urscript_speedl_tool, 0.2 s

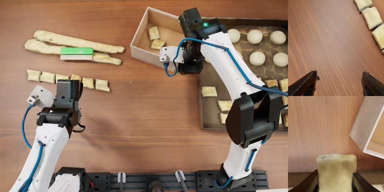R 135 790 345, -11 99 2, 5 -2 100, 36. L -306 793 200, -55 77 31, 51 2 86, 52. Camera 919, -1 96 29, 100 1 0

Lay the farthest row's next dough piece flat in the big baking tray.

speedl(in_tool([-0.146, 0.006, 0.032, 0.05, -0.03, -0.06]), a=5) # right
rq_move(161) # right
speedl(in_tool([0.000, 0.000, 0.000, 0.00, 0.00, 0.00]), a=5) # left
rq_move(113) # left
